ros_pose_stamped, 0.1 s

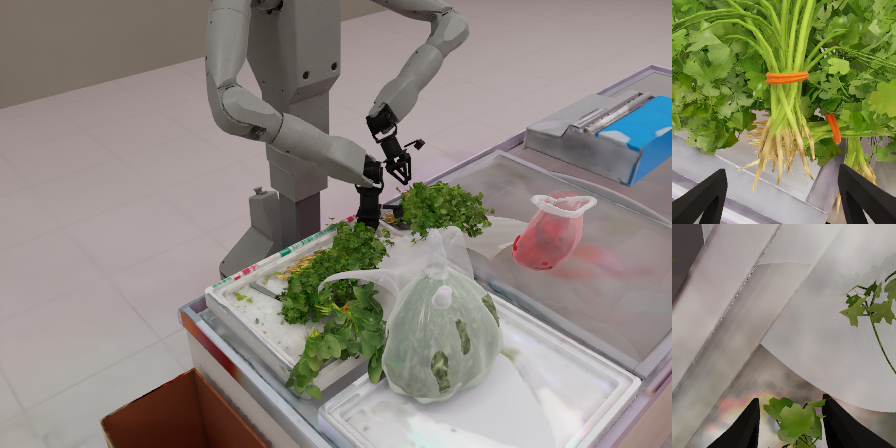R 509 -128 15, 13 -10 -99, 61 -78 16, 40. L 446 103 101, 59 7 -80, 47 -84 28, 68. Base. Camera 1556 -1196 1082, -62 55 -56, 67 75 0
right_pose: {position: {x: 0.5085, y: -0.1276, z: 0.0154}, orientation: {x: 0.942, y: 0.326, z: 0.046, w: 0.071}}
right_gripper: {position: 0.0400}
left_pose: {position: {x: 0.4465, y: 0.1033, z: 0.1015}, orientation: {x: 0.908, y: 0.280, z: 0.307, w: 0.057}}
left_gripper: {position: 0.0676}
base: {forward: 0.0000, left: 0.0000, turn_left: 0.000}

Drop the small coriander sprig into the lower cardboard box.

right_pose: {position: {x: 0.5085, y: -0.1287, z: 0.0173}, orientation: {x: 0.943, y: 0.322, z: 0.048, w: 0.070}}
right_gripper: {position: 0.0397}
left_pose: {position: {x: 0.4462, y: 0.1035, z: 0.1012}, orientation: {x: 0.908, y: 0.279, z: 0.307, w: 0.057}}
left_gripper: {position: 0.0677}
base: {forward: -0.0002, left: -0.0002, turn_left: 0.000}
